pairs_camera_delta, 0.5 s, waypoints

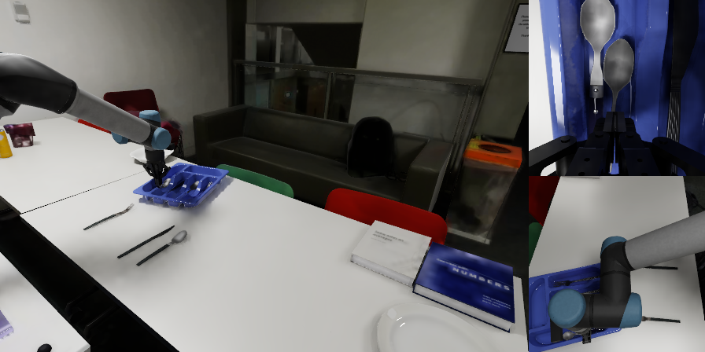R -456 24 1293, -3 91 42, 95 16 -28, 1. Camera 616, 3 -91 -41

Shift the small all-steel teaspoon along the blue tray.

position x=+0 y=+15 z=+5 rotation rx=-0.3 ry=-0.2 rz=+0.2 grip=-1
